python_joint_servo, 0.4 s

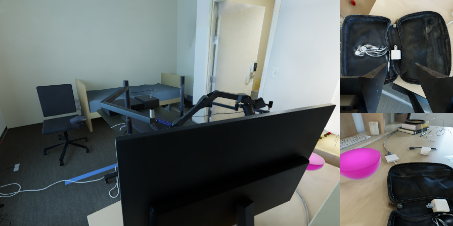R joints 50 136 126 -59 10 24, 377 397 107, 37 16 -91, 41 -91 0, 51. Camera 876 -667 603, -76 55 -33, 59 81 0
arm.servo_j([0.865, 2.367, 2.197, -1.022, 0.177, 0.413])
arm.gripper.move(0.051)

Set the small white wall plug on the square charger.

arm.servo_j([0.879, 2.403, 2.266, -1.053, 0.182, 0.431])
arm.gripper.move(0.052)
